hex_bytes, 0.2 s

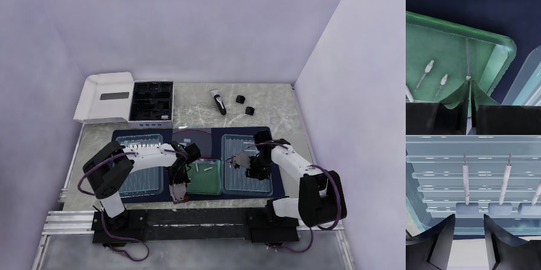R 271 923 363, -15 99 1, 6 0 100, 39. L -84 938 349, 1 99 -14, -98 -2 -22, 4. Camera 965, 2 86 52, 100 -3 0

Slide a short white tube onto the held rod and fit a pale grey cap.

8F580E75D81E8077A08C37358B76068627D04B8FFF
